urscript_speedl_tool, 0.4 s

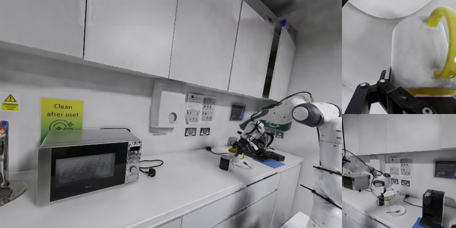R 585 393 1144, -43 89 13, -2 13 -99, 84. Camera 501, 1 10 100, 99 -12 0

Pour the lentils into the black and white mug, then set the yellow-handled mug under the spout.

speedl(in_tool([-0.023, -0.041, 0.012, 0.18, 0.43, -0.17]), a=5)
rq_move(128)
